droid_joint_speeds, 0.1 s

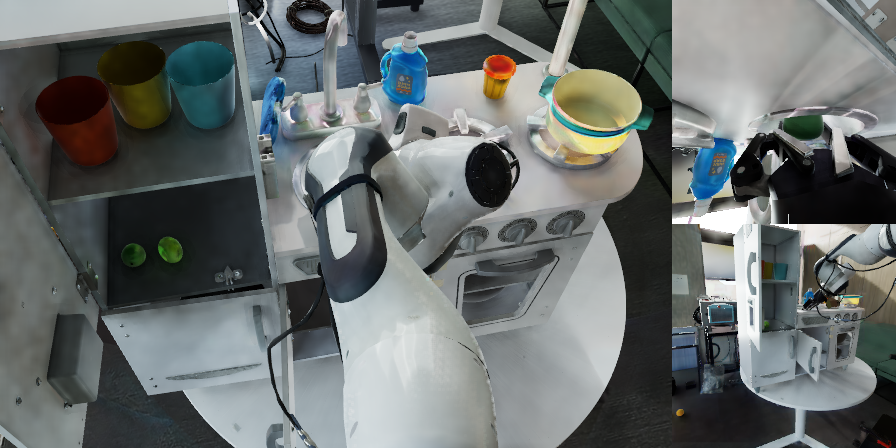R joints -18 19 -10 -97 54 144 -75, 728 -290 439, 71 13 -69, -19 98 0, 67. Camera 151 -1 1200, 54 -25 -81, -44 -90 -1

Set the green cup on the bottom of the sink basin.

[0.00, 0.01, 0.00, 0.02, -0.02, -0.03, 0.04, 0.10]
